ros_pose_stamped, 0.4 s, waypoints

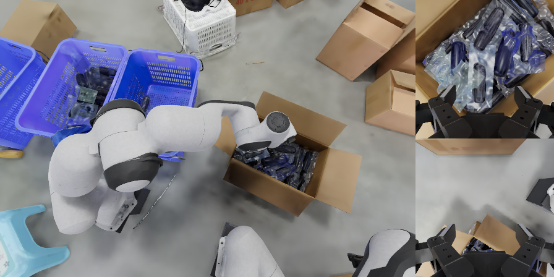R 154 -600 487, 0 -2 -100, -47 88 -2, 85. L 456 -270 297, 14 -16 -98, -74 -67 0, 82. Camera 115 -107 1134, 31 12 -94, 36 -93 0
right_pose: {position: {x: 0.1544, y: -0.6000, z: 0.4867}, orientation: {x: 0.243, y: -0.970, z: 0.010, w: 0.003}}
right_gripper: {position: 0.0850}
left_pose: {position: {x: 0.4564, y: -0.2696, z: 0.2973}, orientation: {x: 0.908, y: -0.405, z: 0.096, w: 0.043}}
left_gripper: {position: 0.0823}

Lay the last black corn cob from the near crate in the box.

right_pose: {position: {x: 0.1544, y: -0.6001, z: 0.4867}, orientation: {x: 0.243, y: -0.970, z: 0.009, w: 0.002}}
left_pose: {position: {x: 0.4556, y: -0.2672, z: 0.3037}, orientation: {x: 0.908, y: -0.405, z: 0.096, w: 0.043}}
left_gripper: {position: 0.0845}
